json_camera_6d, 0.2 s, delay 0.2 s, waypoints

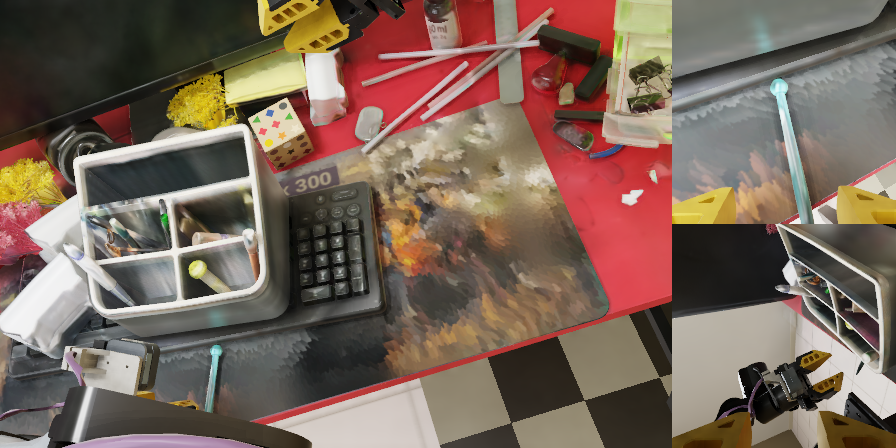R -45 -165 626, -71 55 44, 65 29 70, 22. L -168 180 727, 35 -25 90, 94 9 -34, 37. Camera 735, -26 -47 -84
{"right": {"position": [-0.045, -0.165, 0.626], "rotation": [-0.255, -0.785, 0.564, 0.655, 0.289, 0.698], "gripper": 0.022}, "left": {"position": [-0.168, 0.180, 0.727], "rotation": [-0.002, -0.962, -0.272, 0.935, 0.095, -0.341], "gripper": 0.037}}

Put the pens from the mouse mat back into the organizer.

{"right": {"position": [-0.045, -0.166, 0.626], "rotation": [-0.250, -0.785, 0.567, 0.658, 0.292, 0.694], "gripper": 0.023}, "left": {"position": [-0.159, 0.189, 0.742], "rotation": [-0.022, -0.952, -0.307, 0.930, 0.093, -0.354], "gripper": 0.028}}
